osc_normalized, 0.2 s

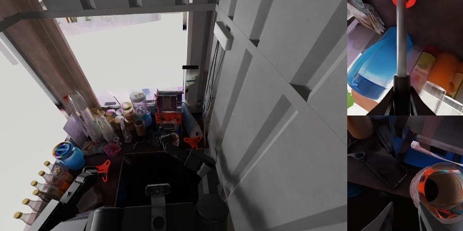R 571 -6 177, 58 13 -81, 25 -97 3, 31. L 358 526 165, 49 66 -57, -84 18 -51, 18. Camera -100 -62 1188, 67 -2 -75, -7 -100 -3

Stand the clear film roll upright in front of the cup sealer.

[-0.002, -0.002, -0.003, 0.000, 0.000, 0.000, 0.36, -0.016, 0.021, 0.101, 0.055, 0.053, 0.004, 1.00]
